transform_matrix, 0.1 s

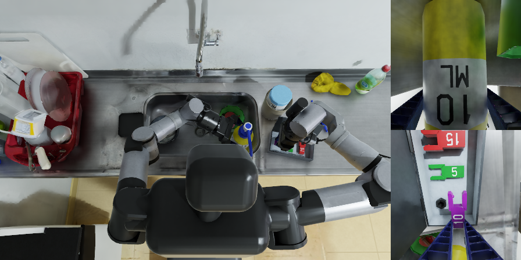R 288 -320 178, 0 0 -100, -97 22 0, 19. L 331 -189 113, -30 -84 -45, 94 -34 0, 88. Camera -18 29 1218, 33 0 -94, -1 -100 0
right matrix: -0.223 -0.975 0.001 0.288 -0.975 0.223 0.001 -0.320 -0.001 -0.001 -1.000 0.178; gripper: 0.019
left matrix: 0.153 0.942 -0.299 0.331 0.426 -0.336 -0.840 -0.189 -0.892 0.002 -0.452 0.113; gripper: 0.088

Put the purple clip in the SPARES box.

right matrix: -0.222 -0.975 0.001 0.288 -0.975 0.222 0.001 -0.321 -0.002 -0.001 -1.000 0.169; gripper: 0.000
left matrix: 0.153 0.941 -0.301 0.331 0.424 -0.337 -0.840 -0.189 -0.892 0.001 -0.451 0.113; gripper: 0.048
